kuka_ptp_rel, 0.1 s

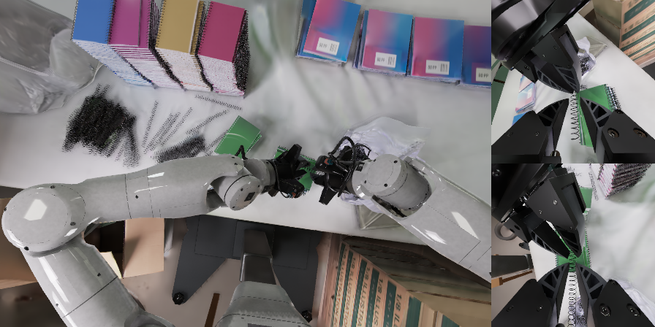R joints 41 -50 -60 -114 91 28 22, 366 -97 176, 5 39 -92, 94 -32 -9, 11. L joints 177 47 -159 -117 -35 19 -18, 374 -63 177, 21 -68 -70, -83 25 -50, 30. Camera 333 83 931, 4 1 -100, 14 -99 -1

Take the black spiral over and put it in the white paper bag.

R: GRIP(0.0)
L: PTP_REL {A1 -0.86, A2 -1.54, A3 -0.13, A4 -1.14, A5 -0.04, A6 -0.13, A7 -0.96}
L: GRIP(30.7)
